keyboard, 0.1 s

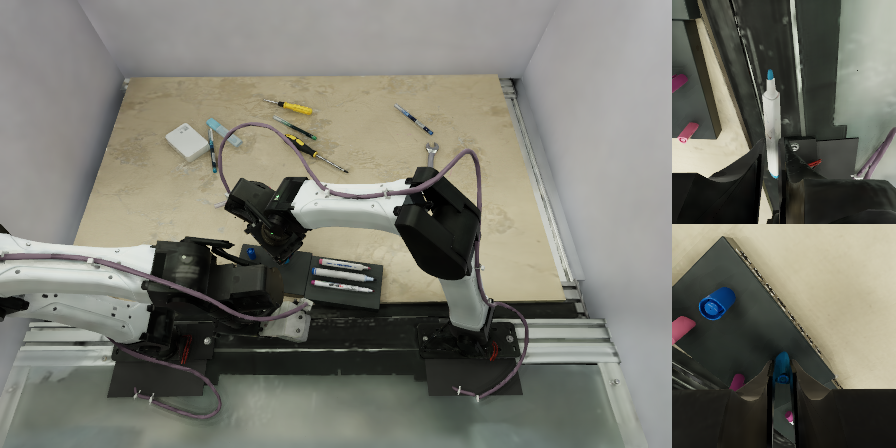R -111 780 357, -23 95 23, 71 0 70, 11. L -161 721 195, 25 97 1, -13 4 -99, 12. Camera 830, 0 87 49, 100 0 0

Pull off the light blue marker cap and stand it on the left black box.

R> z15 L> x12
